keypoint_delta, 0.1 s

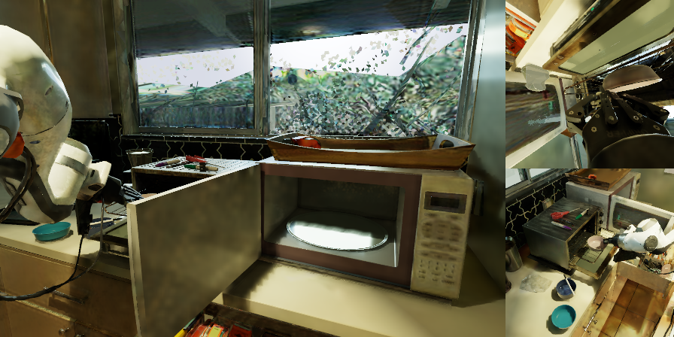R -307 265 818, 63 53 56, -53 -23 82, 5. Camera 437, 0 18 98, 100 1 0

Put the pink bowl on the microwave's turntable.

R500491499498499503503501495
